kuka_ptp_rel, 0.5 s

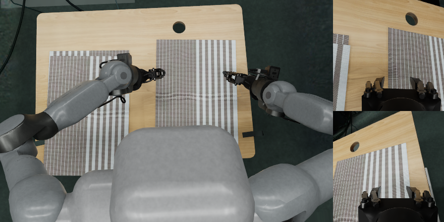R joints -15 27 -72 84 113 0 3, 454 -281 48, 50 34 -80, -6 -91 -42, 61. L joints 25 -63 44 -73 -101 26 -28, 470 -10 44, 29 -42 -86, -7 -90 42, 60. Camera 38 -21 1502, 20 -1 -98, -5 -100 0

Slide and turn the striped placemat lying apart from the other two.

R: PTP_REL {A1 -0.42, A2 1.07, A3 0.00, A4 -2.98, A5 0.10, A6 -0.42, A7 -1.87}
R: GRIP(60.4)
L: PTP_REL {A1 -1.36, A2 -1.86, A3 2.35, A4 2.89, A5 -0.61, A6 -1.20, A7 1.09}
L: GRIP(59.5)
